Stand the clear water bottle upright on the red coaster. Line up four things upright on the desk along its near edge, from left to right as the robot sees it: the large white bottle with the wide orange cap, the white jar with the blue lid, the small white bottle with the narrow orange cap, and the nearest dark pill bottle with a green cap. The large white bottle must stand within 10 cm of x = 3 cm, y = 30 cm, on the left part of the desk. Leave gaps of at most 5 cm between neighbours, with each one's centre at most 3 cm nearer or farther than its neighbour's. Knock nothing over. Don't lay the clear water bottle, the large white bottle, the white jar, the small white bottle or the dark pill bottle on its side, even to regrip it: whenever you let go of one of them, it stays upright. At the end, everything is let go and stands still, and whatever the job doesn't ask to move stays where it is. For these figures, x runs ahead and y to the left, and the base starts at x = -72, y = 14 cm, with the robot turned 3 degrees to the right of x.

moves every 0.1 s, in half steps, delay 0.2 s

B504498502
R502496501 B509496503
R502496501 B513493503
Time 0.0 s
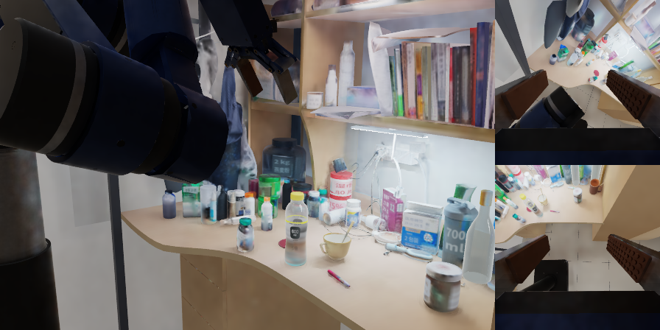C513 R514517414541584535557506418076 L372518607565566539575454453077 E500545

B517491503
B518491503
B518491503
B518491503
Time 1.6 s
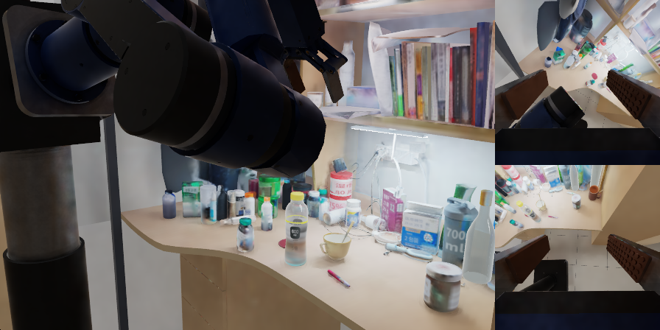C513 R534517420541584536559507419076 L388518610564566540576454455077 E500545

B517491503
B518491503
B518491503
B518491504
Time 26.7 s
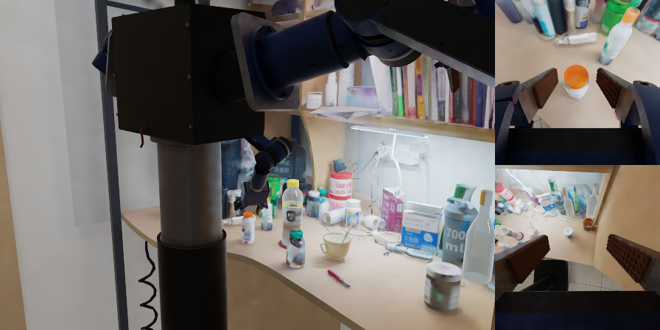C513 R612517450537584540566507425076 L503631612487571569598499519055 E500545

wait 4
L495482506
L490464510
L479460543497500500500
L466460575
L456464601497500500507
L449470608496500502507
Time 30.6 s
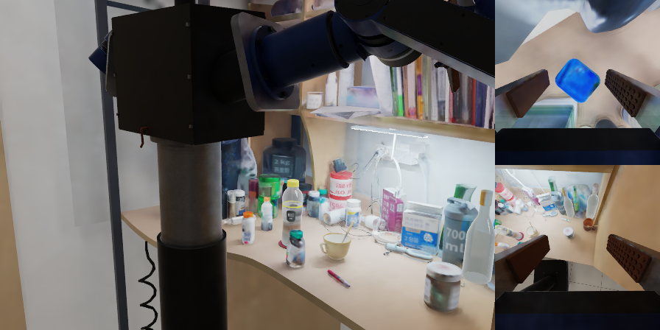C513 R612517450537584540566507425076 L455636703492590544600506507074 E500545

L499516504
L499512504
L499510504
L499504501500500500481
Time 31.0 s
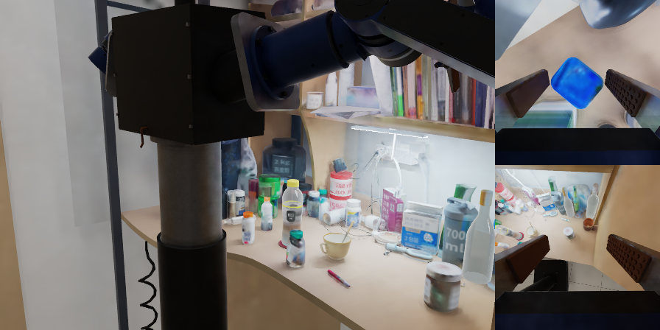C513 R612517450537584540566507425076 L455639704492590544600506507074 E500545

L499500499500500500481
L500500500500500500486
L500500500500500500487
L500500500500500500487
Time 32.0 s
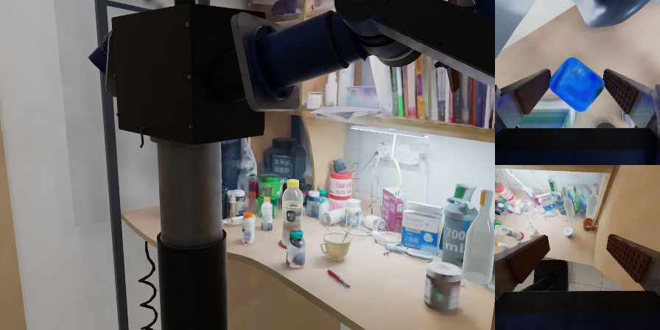C513 R612517450537584540566507425076 L457637702493590543600506505069 E500545

L515478492500504500490
L510486495
L503496500
hold
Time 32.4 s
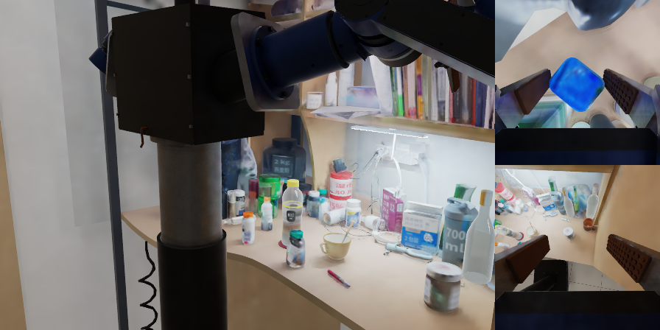C513 R612517450537584540566507425076 L460633701494590544600505502069 E500545

hold
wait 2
L508486497
L517474494
L528456490
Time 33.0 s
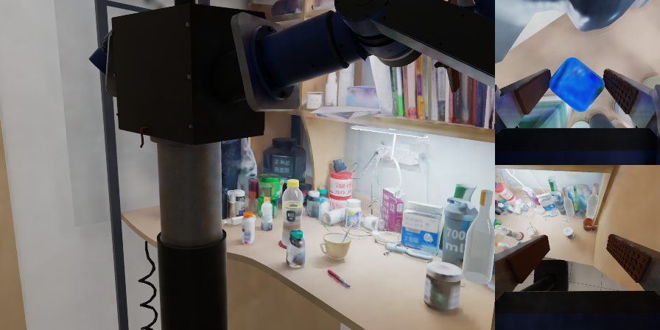C513 R612517450537584540566507425076 L461631700494590543600506501069 E500545

L536442487503502500490
L545428487
L552416482
L560412479
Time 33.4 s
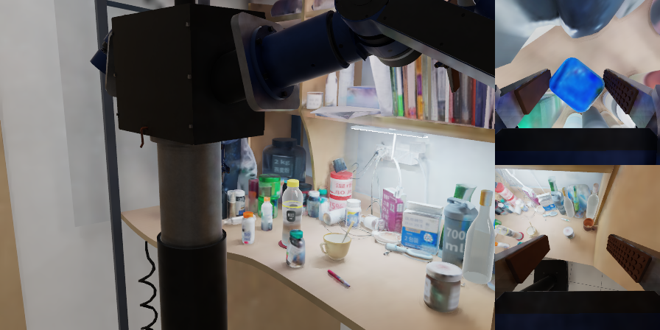C513 R612517450537584540566507425076 L469618697494589545600506500069 E500545

L563414476499502499490
L565422462499504499490
L566428449501504499490
L558448434
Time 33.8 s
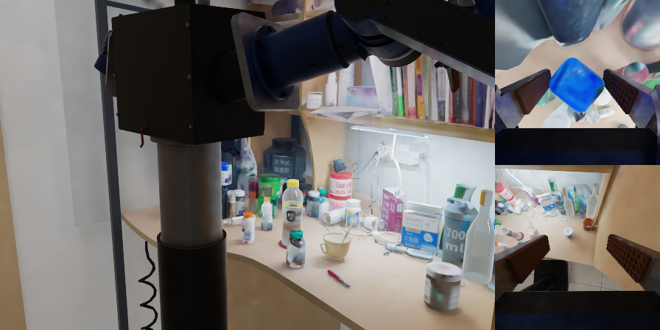C513 R612517450537584540566507425076 L481600690495590544600506499069 E500545

L555462420501504499490
L547478410
L539492405
L534502404
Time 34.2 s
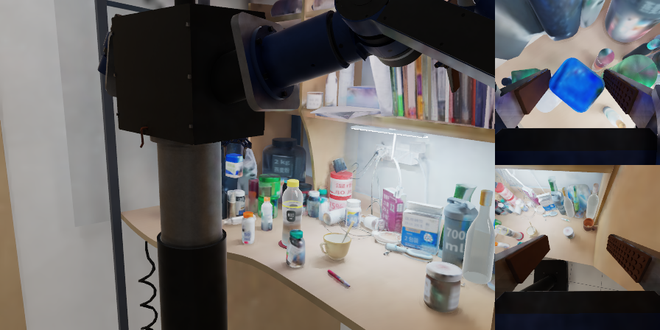C513 R612517450537584540566507425076 L492593672496589545600506498069 E500545

L533506402499504501490
L533508400
L532512401
L532514401
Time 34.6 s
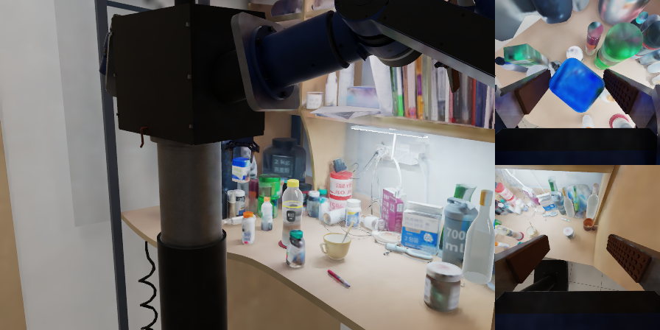C513 R612517450537584540566507425076 L498594653496590544600506497069 E500545

L534514401500504500490
L537516401
L536518400
L536522402500506500490
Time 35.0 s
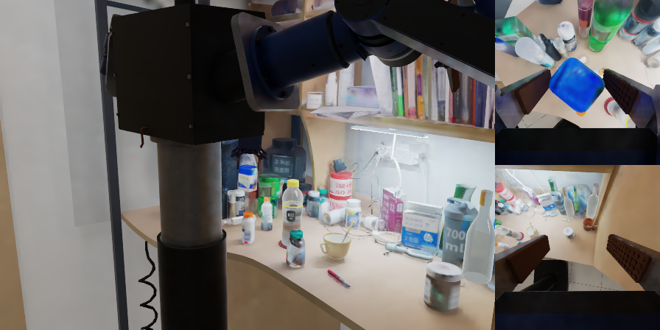C513 R612517450537584540566507425076 L504598632496590544600506496069 E500545

L537526404499506499490
L536538405499506499490
L535548410500510500490
L526570428500512500490
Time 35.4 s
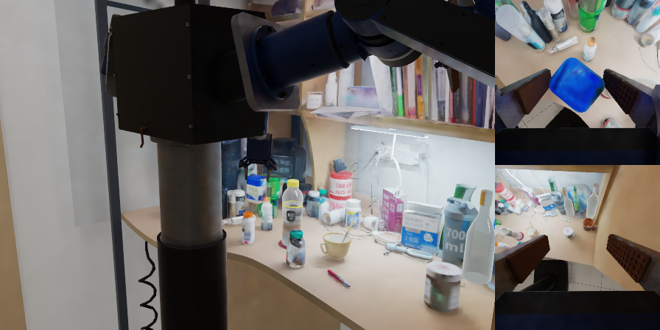C513 R612517450537584540566507425076 L513604611498590544600505493069 E500545

L518590446499512501490
L506596467499512501490
L499598483500510500490
L495582493
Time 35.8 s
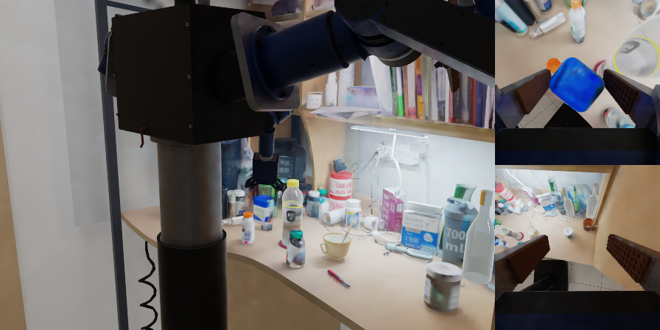C513 R612517450537584540566507425076 L517624600503589545598505483069 E500545

L496566496500504503490
L497546497
L497532497
L499524499
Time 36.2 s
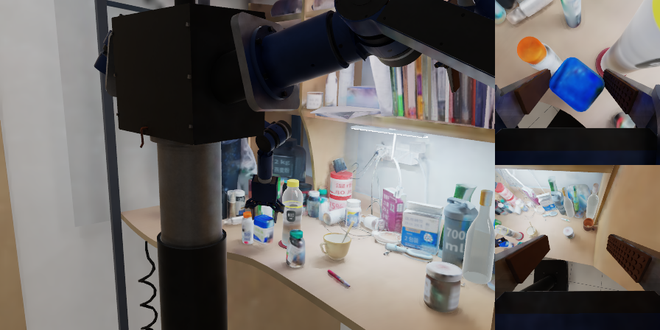C513 R612517450537584540566507425076 L516636600503589545598507481069 E500545

L499516499
L499508499500500500514
L500502500500500500507
L500500500500500500506
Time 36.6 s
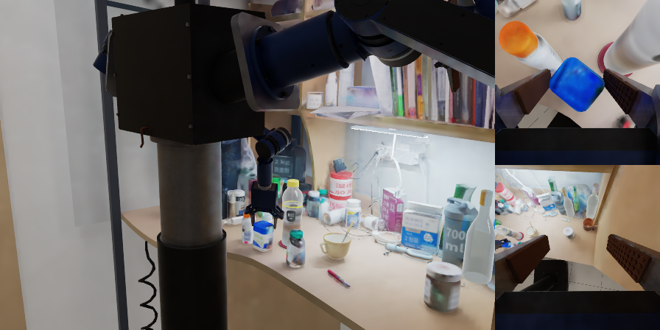C513 R612517450537584540566507425076 L516639600503589545598507481069 E500545

hold
hold
hold
hold
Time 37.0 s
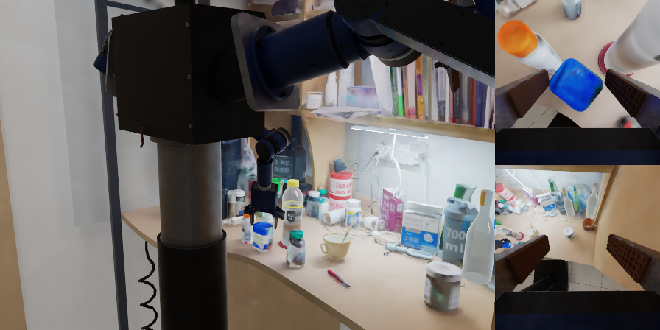C513 R612517450537584540566507425076 L516639600503589545598507481074 E500545

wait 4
L497478494
L495456487
L486442509499498499500
L476436532498496496500
L476442549498494496486
L478450556498494496486
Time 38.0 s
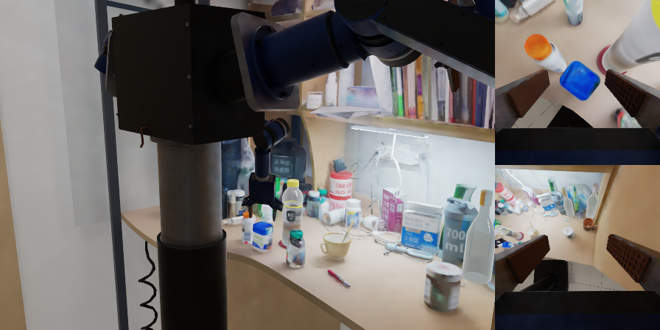C513 R612517450537584540566507425076 L513627602504590544598505482073 E500545

L486456569498492496477
L490460573498492496488
L505460589498490496492
L518460601497490494500
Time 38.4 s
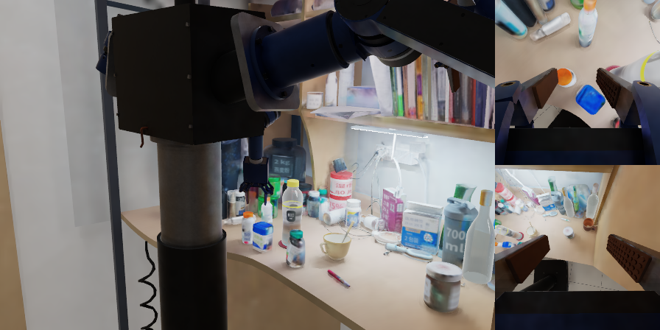C513 R612517450537584540566507425076 L510618614504590543599502487047 E500545

L533470593500492494500
L544480582500492497500
L540496554
L532506533
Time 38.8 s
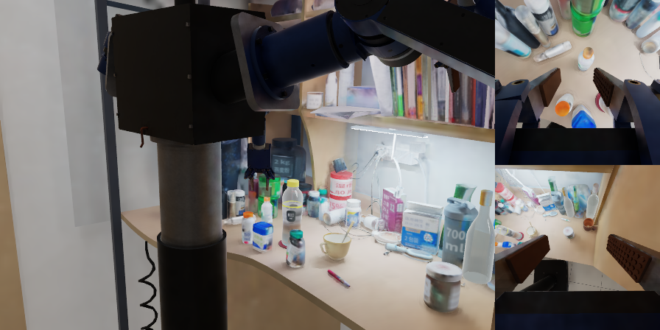C513 R612517450537584540566507425076 L516612634504591542600499493047 E500545

L516506515
L503500503
hold
hold
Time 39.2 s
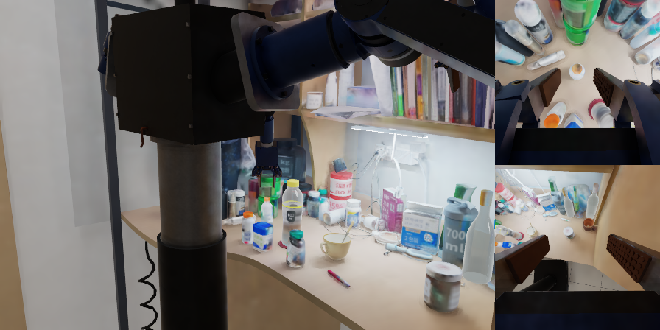C513 R612517450537584540566507425076 L520613638504591542600499494047 E500545

L500518506
L502534510
L501546514
L501556520
L498548517
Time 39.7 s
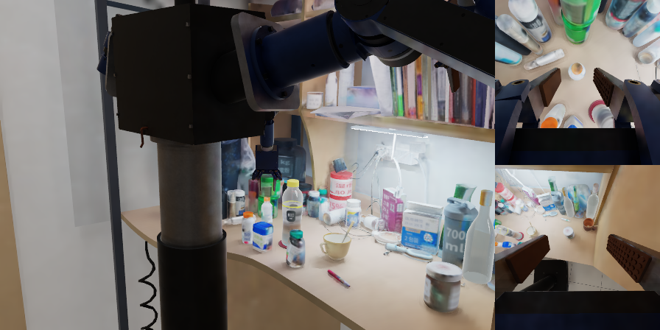C513 R612517450537584540566507425076 L521621641504591541600498494047 E500545

L498538514
L499526510500500500488
L500516506500500500488
L500504503500500500468
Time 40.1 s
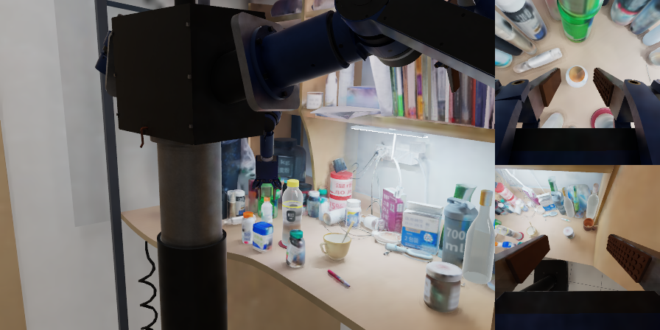C513 R612517450537584540566507425076 L521628643504591541600498494038 E500545

L500498500500500500475
L500498500500500500485
L500498500500500500489
L500498500500500500489
